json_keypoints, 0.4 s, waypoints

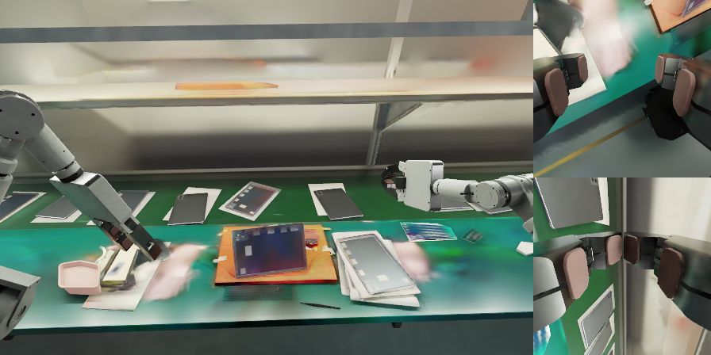R 949 -481 252, 91 8 -41, 42 -4 91, 14. L 593 369 232, 17 -21 -96, -45 -88 11, 102. Base. Head 0 30. Camera 53 -1 773, 87 0 -49, 0 -100 -1
{"right": {"points": [840.2, -490.7, 302.0, 941.8, -480.0, 236.7, 956.1, -481.3, 267.8]}, "left": {"points": [572.0, 393.8, 347.3, 565.2, 315.1, 238.3, 620.6, 423.0, 225.2]}, "base": [0.0, 0.0, 0.000], "head": [0.000, 0.523]}

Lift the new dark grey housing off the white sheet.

{"right": {"points": [840.2, -490.3, 302.2, 942.0, -479.7, 237.2, 956.0, -481.1, 267.5]}, "left": {"points": [571.6, 394.1, 347.3, 565.0, 315.1, 238.5, 620.7, 422.8, 225.2]}, "base": [19.5, 1.0, 0.000]}
